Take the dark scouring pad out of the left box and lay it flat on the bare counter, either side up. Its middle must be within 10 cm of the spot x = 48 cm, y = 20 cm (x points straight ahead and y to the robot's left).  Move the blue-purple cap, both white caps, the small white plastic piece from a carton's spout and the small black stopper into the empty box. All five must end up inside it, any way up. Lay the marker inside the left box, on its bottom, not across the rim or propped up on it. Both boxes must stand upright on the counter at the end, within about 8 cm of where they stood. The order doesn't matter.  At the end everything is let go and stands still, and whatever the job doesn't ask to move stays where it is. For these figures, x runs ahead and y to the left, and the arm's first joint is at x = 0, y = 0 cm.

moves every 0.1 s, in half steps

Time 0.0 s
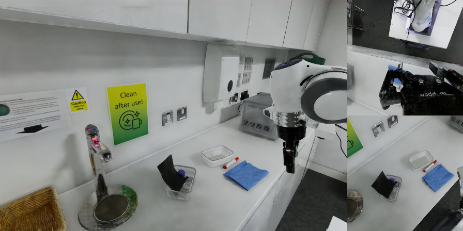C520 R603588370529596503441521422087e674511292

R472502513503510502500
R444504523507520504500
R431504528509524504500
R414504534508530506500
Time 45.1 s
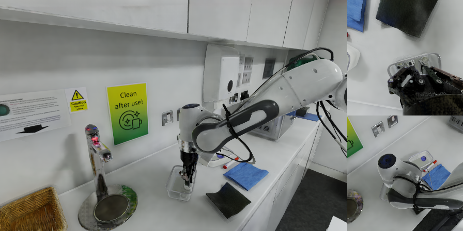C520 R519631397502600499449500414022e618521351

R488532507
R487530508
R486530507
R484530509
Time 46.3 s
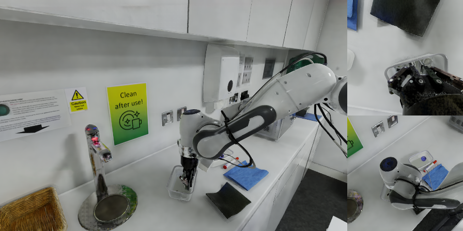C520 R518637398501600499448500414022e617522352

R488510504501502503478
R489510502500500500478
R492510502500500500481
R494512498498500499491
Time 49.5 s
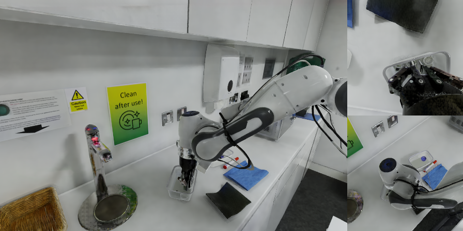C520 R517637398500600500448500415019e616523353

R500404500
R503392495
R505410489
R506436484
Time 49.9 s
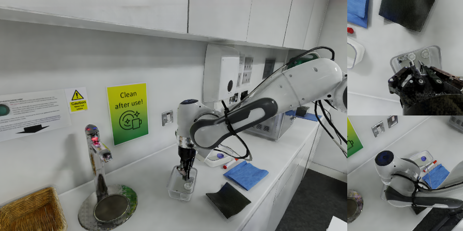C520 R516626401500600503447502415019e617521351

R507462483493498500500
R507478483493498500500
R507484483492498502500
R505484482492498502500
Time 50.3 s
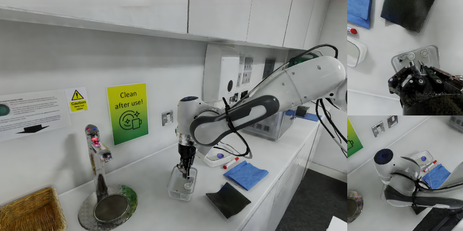C520 R516624401501600503447503415019e618520350

R507484483492498502500
R506484484494498501500
R506484487
R506486492
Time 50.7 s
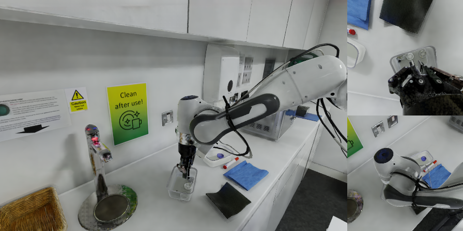C520 R516623399500600500447501415019e618520350

R506490494
R507496497
R507502500
R506506499
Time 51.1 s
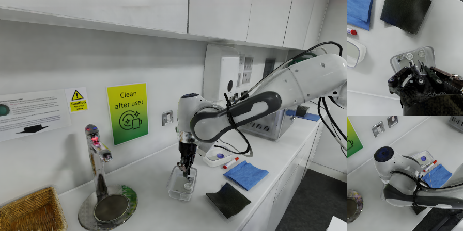C520 R516621399500600500448500415019e619519349

R506506499
R504506498
R501502498
hold
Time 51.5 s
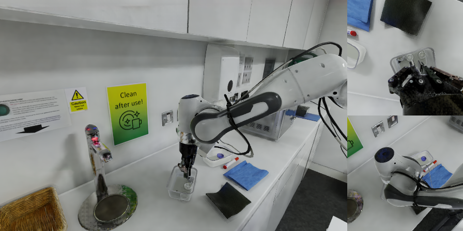C520 R517622398501600500448500415019e619519349

hold
hold
hold
R496502502
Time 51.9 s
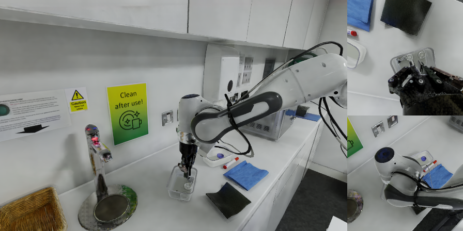C520 R517622398501600500448500415019e619519349

R498502503
hold
hold
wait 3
R500526500
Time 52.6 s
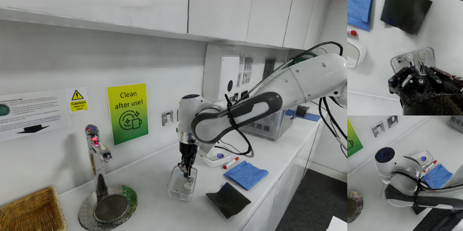C520 R517622398500600500448500415019e619519349

R500548500
R502562501
R501558503
R500552507
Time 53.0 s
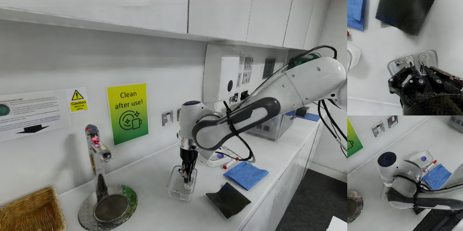C520 R517628397499600499448499415019e618520350

R498544511
R498538511
R498532511
R498530511
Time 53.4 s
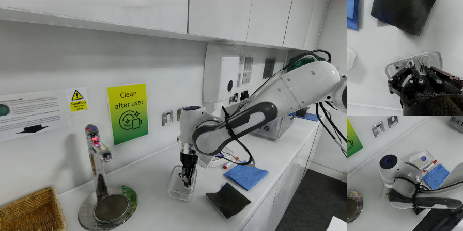C520 R517633397499600498448498415019e617521351

R497522512
R497522512
R497524512
R497528512
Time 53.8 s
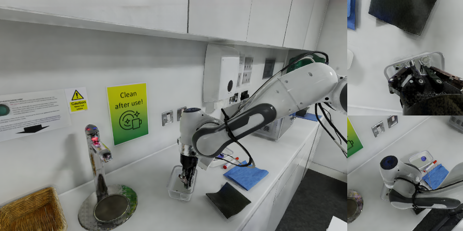C520 R517635397499600498448498415019e617522352

R498524511
R496520509
R496514509
R495510511
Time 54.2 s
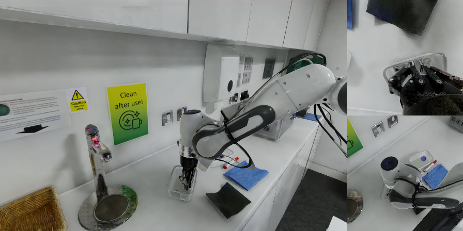C520 R517637397499600498448497415019e616522353

R495508511
R495508511
R494508508504500498481
R494506506501500498481
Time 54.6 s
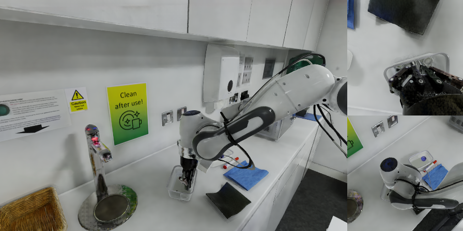C520 R518638398500600500448500415011e616523353

R492504504500500500485
R494500506500500500494
R495500504500500500494
R496500502498500499494
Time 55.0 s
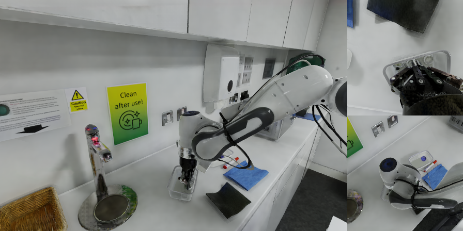C520 R517638398500600500448500415006e615523353

hold
hold
R504500498
R505500496
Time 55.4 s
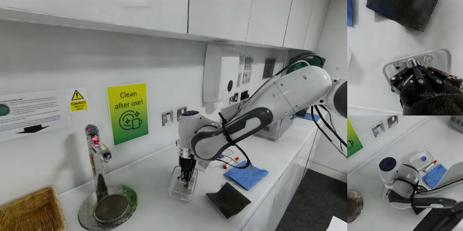C520 R516638399499600500448500415006e615524353

R505500496
R505500496
R504500498
hold
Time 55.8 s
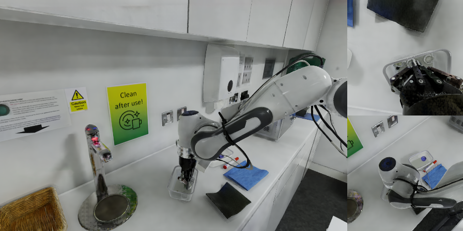C520 R517638399500600500448500415006e615523353

hold
R501462498
R501424498
R511388509501504503494
R520362516501506503494
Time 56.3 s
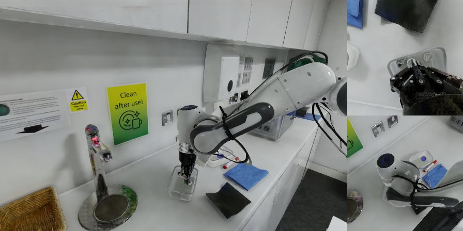C520 R517631400502600500447501415006e616522352

R541390532499514504494
R558426546498520503494
R570464557497524505494
R574488562495526504494
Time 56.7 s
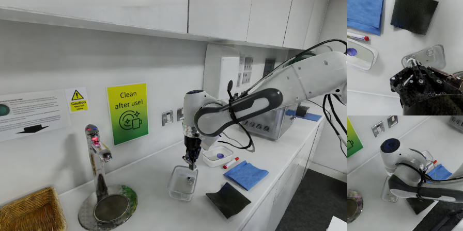C520 R524619409502600501439502421006e621518350

R578498560495528504494
R576496556498528503494
R575492553499528504494
R574488552499528504494
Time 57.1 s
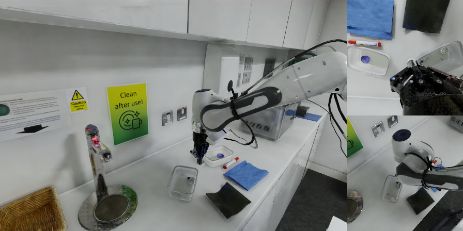C520 R534620420503600500430502429006e624518352

R572486551498528506494
R572486554500530507494
R572488554500530507494
R572488554501530506494
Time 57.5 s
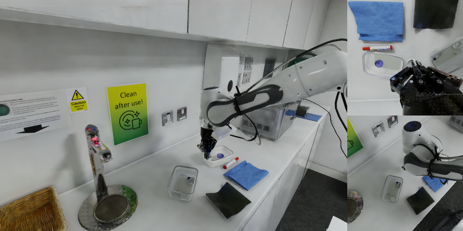C520 R545620430503600500421502439006e627517353

R570490554500528507494
R569490556500526507494
R567490555500526507494
R565490558500518507494
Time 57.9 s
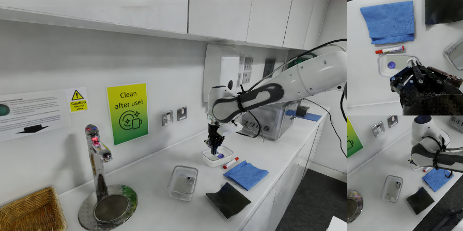C520 R556620440503600500414502449006e629517355

R562490558500512507494
R560490562500506507494
R546516553500502507494
R533540544499500509494
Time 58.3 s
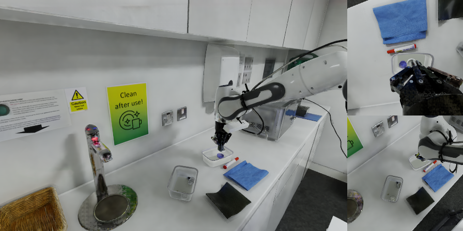C520 R566620449504600500412503453006e631518357

R518556534499500509494
R503562524499498509494
R496558514499498509494
R493546507502498508494
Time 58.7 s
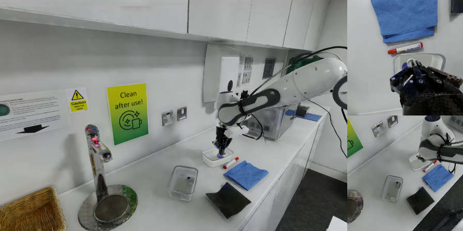C520 R568629452503600499412502453006e631520361

R494536506502498508494
R495526504502498508494
R498522503503498507494
R499518502503498507494
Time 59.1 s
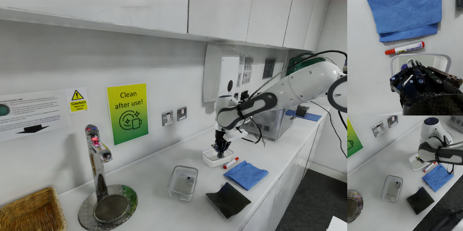C520 R568634452503600498412502453006e630522363

R499516502503498507494
R499518502503498507494
R499518502503498507494
R499514502503498507494
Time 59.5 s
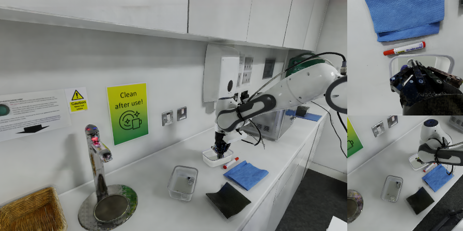C520 R568636452502600498412501453006e629523364

R501508503503498507494
R502502501503498507494
R502500501504498505494
R502498501504498505514
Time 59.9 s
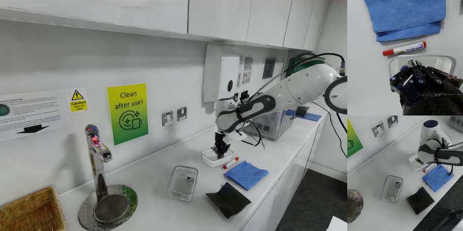C520 R567637452502600498412501453006e629523364

R502498501504498505513
R503498499502498504512
R502496497
R503494495
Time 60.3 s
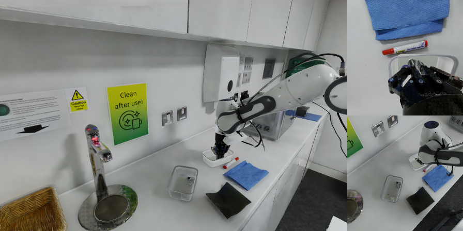C520 R567638453501600500412501452018e629523364

R502492494
R501492496
R499496497
R499498497
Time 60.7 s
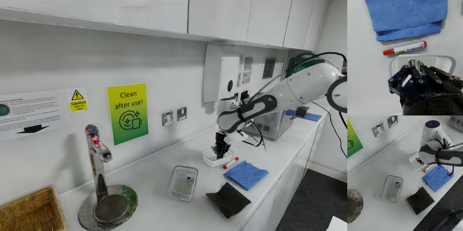C520 R568637452500600500412500452018e630522363

hold
hold
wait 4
R499464502
R499426502
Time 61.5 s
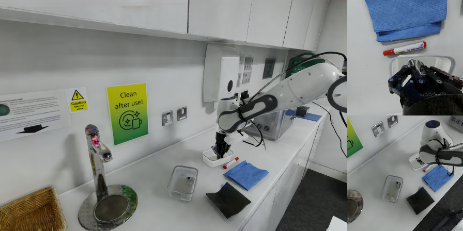C520 R568637452500600500412500452018e630522363

R486396486499506502500
R472378469497512501500
R454408447496520499500
R441444434497528498500
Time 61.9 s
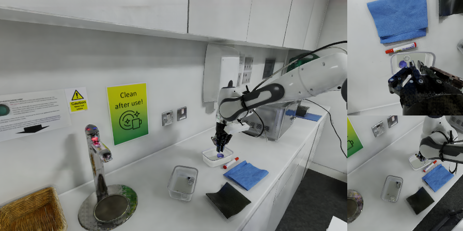C520 R564621448498600500410498456018e632517357

R434480427495532497500
R432500423495532497500
R435506420495534497500
R442504422495534497500
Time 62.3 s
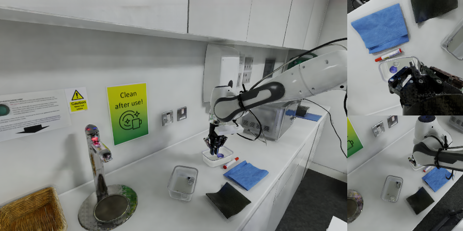C520 R554619439498600498406498467018e630516354

R442500422496536495500
R442496422496536495500
R442496422496534495500
R442496422495534497500
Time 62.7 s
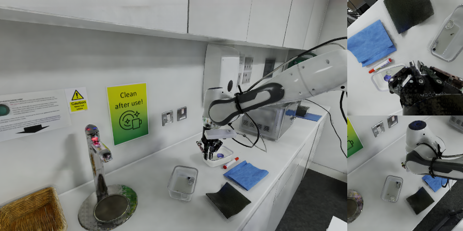C520 R543620426498600496401497484018e627516351

R442496422497534498500
R443496423497536498500
R443498423498536496500
R442498422498536496500
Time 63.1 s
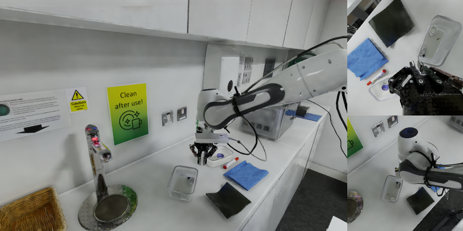C520 R534620415497600495400497499018e625516348

R440498424498534496500
R440500424497534498500
R436502426497536498500
R437504429497536498500
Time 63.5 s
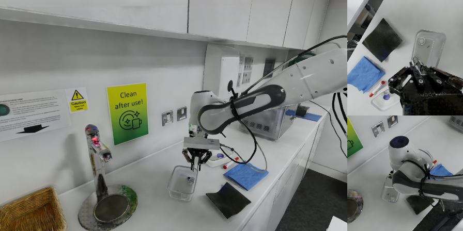C520 R525620403497600494401498514018e622516346

R452504453497526498500
R453506459498524499500
R455508467498522499500
R452510468498522499500
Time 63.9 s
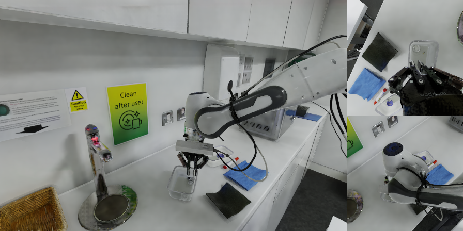C520 R521620397497600493403499523018e621516344

R451512469498520499500
R452510475497518501500
R456510483497516501500
R460508488497514501500
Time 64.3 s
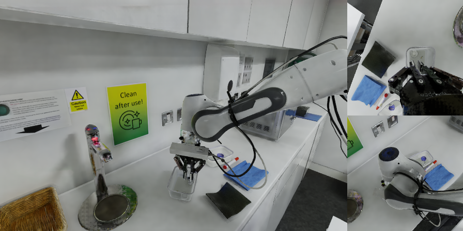C520 R517621391497600492404499530018e619517344

R467508495498512499500
R468508493500512500500
R467508492500510500500
R466508489500510500500
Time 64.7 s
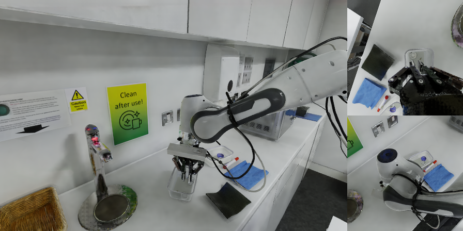C520 R515621390497600492405499533018e619517344

R466508489498510499500
R468506493498510499500
R472506498498508499500
R476506500500506500500
